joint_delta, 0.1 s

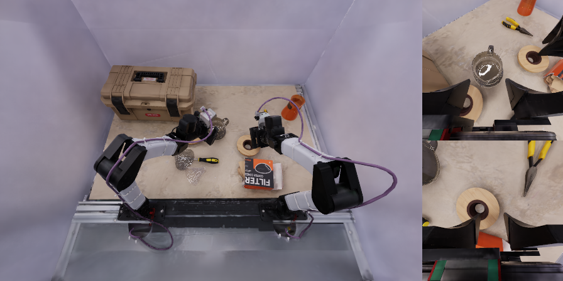R joints 13 82 42 -11 -1 -1, 324 -227 54, 59 16 -79, 25 -97 -1, 58. L joints -36 100 49 27 9 4, 370 9 94, 64 -65 -41, -72 -70 0, 88. Camera -110 11 854, 48 -1 -88, 0 -100 1

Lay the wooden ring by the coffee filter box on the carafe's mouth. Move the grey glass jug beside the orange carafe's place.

R506549469607503506500 L492583582519483492500
